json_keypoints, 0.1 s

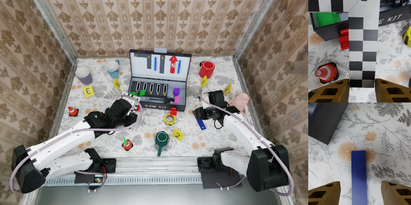R 259 -247 81, 48 15 -86, 30 -95 0, 43. L 208 124 152, 55 -30 -78, -41 -91 6, 25. Camera -159 8 901, 51 0 -86, -1 -100 -1
{"right": {"points": [201.1, -264.4, 184.9, 249.4, -216.5, 81.1, 268.4, -276.6, 81.3]}, "left": {"points": [141.9, 160.0, 245.7, 198.4, 103.2, 153.5, 217.0, 144.4, 150.7]}}

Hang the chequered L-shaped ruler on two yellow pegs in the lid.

{"right": {"points": [201.1, -264.4, 184.9, 249.2, -216.0, 81.1, 268.5, -277.0, 81.4]}, "left": {"points": [171.7, 151.5, 245.0, 248.3, 94.7, 170.2, 261.8, 126.5, 167.8]}}
